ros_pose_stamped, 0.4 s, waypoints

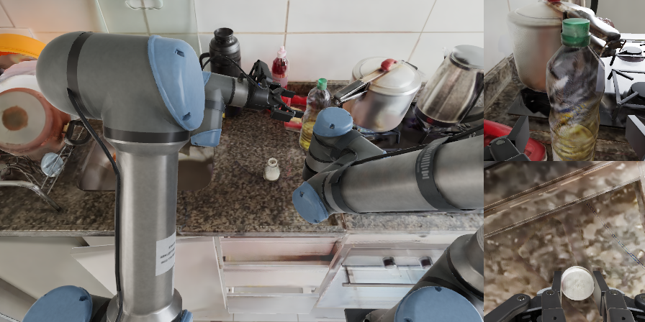R 370 -181 14, 0 1 -100, -94 34 0, 31. L 595 -153 181, 16 -93 -34, -99 -17 0, 87. Camera -114 1 758, 65 1 -76, 1 -100 -1
right_pose: {position: {x: 0.3702, y: -0.1807, z: 0.0135}, orientation: {x: -0.575, y: 0.818, z: 0.001, w: 0.002}}
right_gripper: {position: 0.0308}
left_pose: {position: {x: 0.5948, y: -0.1528, z: 0.1808}, orientation: {x: 0.626, y: -0.528, z: 0.439, w: 0.369}}
left_gripper: {position: 0.0871}

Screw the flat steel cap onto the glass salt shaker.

right_pose: {position: {x: 0.3698, y: -0.1813, z: 0.0191}, orientation: {x: -0.574, y: 0.819, z: 0.001, w: 0.002}}
right_gripper: {position: 0.0004}
left_pose: {position: {x: 0.5949, y: -0.1525, z: 0.1810}, orientation: {x: 0.627, y: -0.528, z: 0.439, w: 0.369}}
left_gripper: {position: 0.0876}
